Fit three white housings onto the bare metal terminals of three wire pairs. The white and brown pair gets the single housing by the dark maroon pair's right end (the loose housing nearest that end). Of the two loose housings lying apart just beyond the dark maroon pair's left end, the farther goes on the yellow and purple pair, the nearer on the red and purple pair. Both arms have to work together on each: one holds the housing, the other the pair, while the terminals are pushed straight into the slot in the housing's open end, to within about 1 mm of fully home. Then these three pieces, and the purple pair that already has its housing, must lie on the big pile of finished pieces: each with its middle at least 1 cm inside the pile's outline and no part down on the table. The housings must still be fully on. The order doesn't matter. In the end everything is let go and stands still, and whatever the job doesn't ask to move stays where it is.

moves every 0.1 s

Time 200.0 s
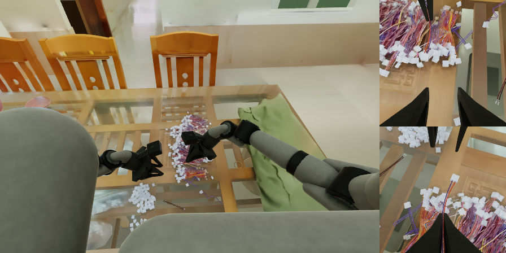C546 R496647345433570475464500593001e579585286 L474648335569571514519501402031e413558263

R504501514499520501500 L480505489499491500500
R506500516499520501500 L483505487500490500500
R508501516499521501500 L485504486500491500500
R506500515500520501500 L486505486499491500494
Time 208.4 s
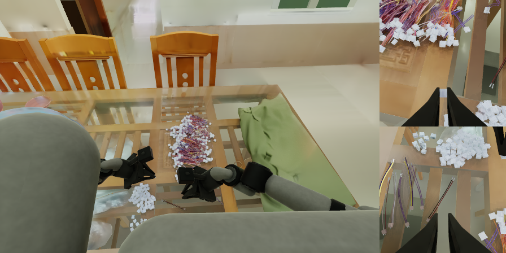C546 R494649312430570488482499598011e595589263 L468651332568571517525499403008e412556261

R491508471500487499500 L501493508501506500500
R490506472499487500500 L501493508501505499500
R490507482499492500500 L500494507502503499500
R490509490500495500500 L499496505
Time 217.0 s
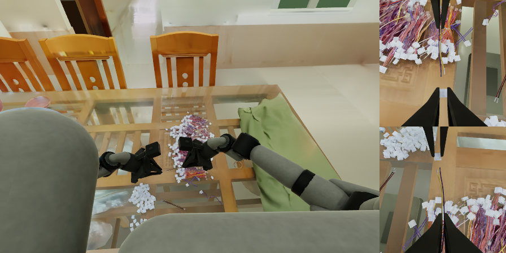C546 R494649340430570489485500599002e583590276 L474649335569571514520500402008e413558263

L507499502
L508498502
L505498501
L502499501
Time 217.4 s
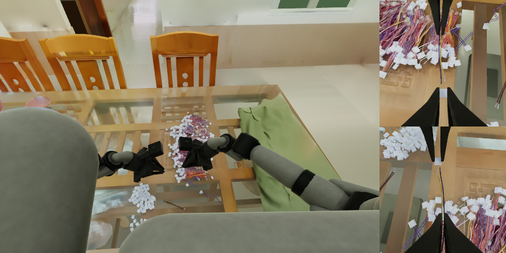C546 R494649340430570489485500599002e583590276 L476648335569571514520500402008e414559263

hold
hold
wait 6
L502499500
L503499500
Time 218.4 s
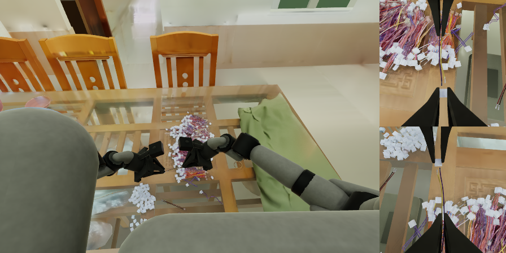C546 R494649340430570489485500599002e583590276 L476649336569571514520500402008e414559263

L503500501
L505500501
L504500500
L503499500
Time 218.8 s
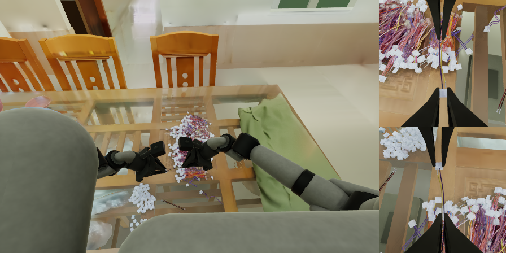C546 R494649340430570489485500599002e583590276 L477649336569571514519500402008e414560264

L502499500
L503499500
L502499500
L502499500
L502499500
L502499499
L502499500
L502499500
L502499499
L502499500
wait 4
L501498499
L501497498
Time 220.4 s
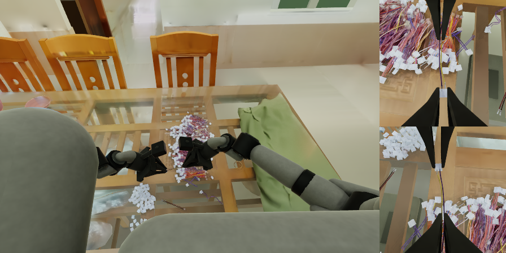C546 R494648340430571489485500599002e583590276 L478649336569571514520501402008e414560264

L500497498
L499498499
L497499499
L497499499
L497500499
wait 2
L501499500
L504499500
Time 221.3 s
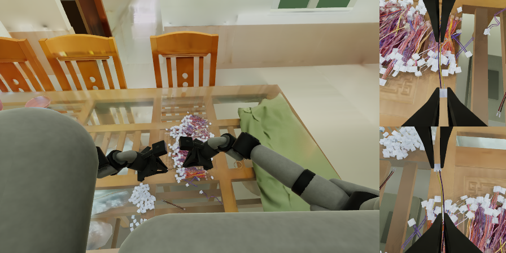C546 R494648340430571489485500599002e583590276 L479648336569571514519501402008e414560264

L505499500
L505500501
L506500501
L508499501
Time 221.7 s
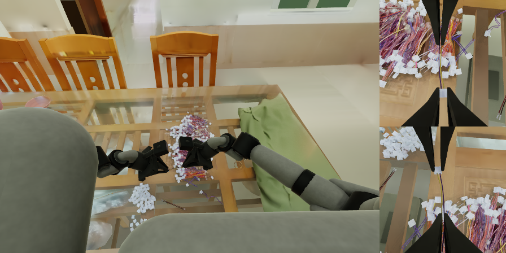C546 R494648340430570489485500599002e583590276 L480648336569571515520501402008e415560264

L506500501
L505500501
L504500500
L504500500
L504500500
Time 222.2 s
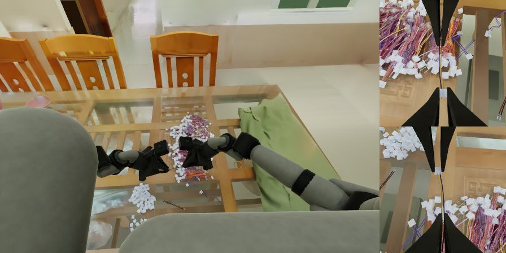C546 R494648340430571489485500599002e583590276 L480648336569571515520501402008e415560264

L504499500
L503499500
L502499500
L503499500
L502499500500500500525
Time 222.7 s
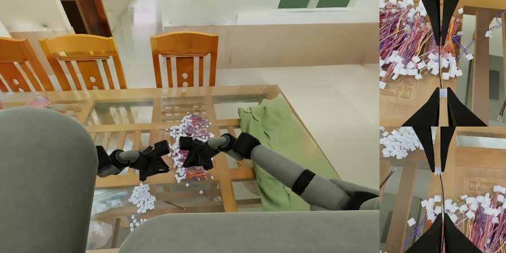C546 R494649340430571489485500599002e583590276 L480648337568571515520501402008e415560264

L502499500500500500525
L500499500500500500516
L493501502
L493501502
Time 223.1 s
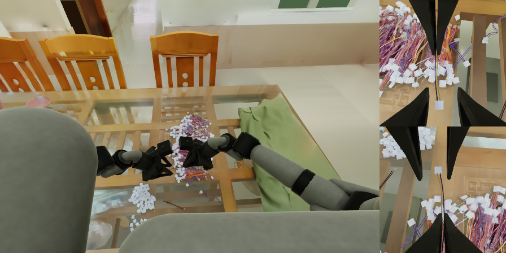C546 R494649340430571489485500599002e583590276 L483648336570570514519500402031e415560265

L495500501
L496500501
R510497504500504500500 L492500500
R521495509500508500500 L486500499
R520496514500515501500 L480500497
R515502517499520500500 L479501496
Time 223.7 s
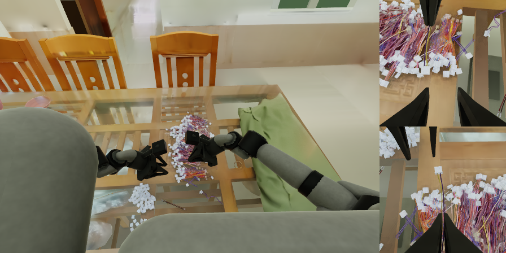C546 R499646346429570501500499600002e585590274 L478647336570570515519502402031e414559264

R505501514499520502500 L478498496
R504499514499519502500 L478495496
R504497518500520502500 L477492497
R503497518501520502500 L477490497
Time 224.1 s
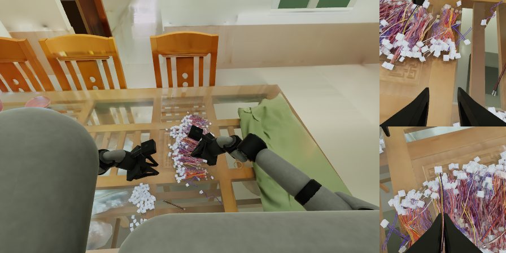C546 R501647351430570518524499597002e584594270 L471645335570570515519501402031e412555262

R503498516500520503500 L478490497
R503498515500520503500 L478489498
R503498517500520502500 L478488499
R502497517500520502500 L477489498
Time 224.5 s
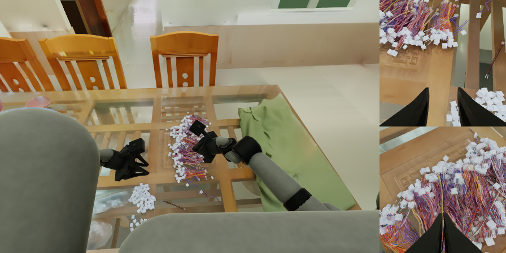C546 R503647359438568540553499584002e576600265 L462642333570570514519500402031e410550260

R503500517501520503500 L485493499
R504503515501518502500 L494496500
R502505509500511501500
R503509504499505500500
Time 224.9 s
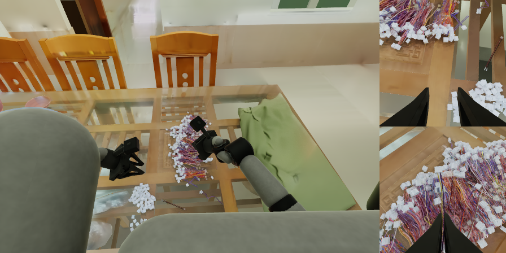C546 R502646364445565552568500573002e568604263 L459641333569571514520501402031e410548260

R505510502
R504511501
R503510501
R504508502
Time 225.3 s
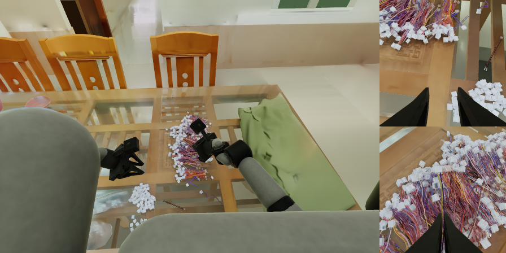C546 R503650364445565552569500572002e567604263 L459641333569571514520501402031e410548260

R504508502
R503508501
R503506500
R503503501
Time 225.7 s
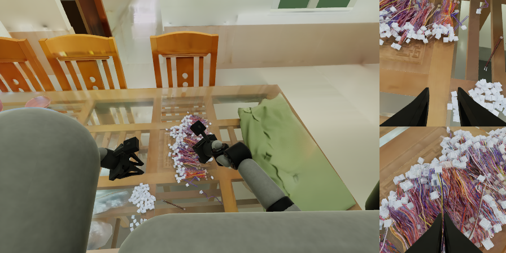C546 R503652364445565552569501572002e567604263 L459641333569571514520501402031e410548260

R503501501
R504501501
R504501501
R504501501
R502500501
